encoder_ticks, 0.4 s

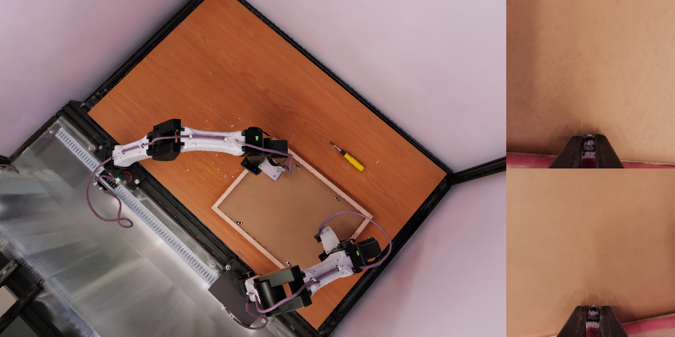R joints -28 100 62 -54 -1 -101, 258 -441 37, -1 2 -100, 96 -29 -1, 7. L joints -46 139 119 -66 4 36, 326 -57 26, 0 -10 -100, -99 -12 1, 7. Camera 110 -227 1357, 14 13 -98, 67 -74 0
1731,3182,2758,1439,2041,894,7,1521,3625,3399,1298,2090,2460,7

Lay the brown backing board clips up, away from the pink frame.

1728,3194,2740,1470,2039,892,0,1521,3617,3379,1325,2093,2450,0
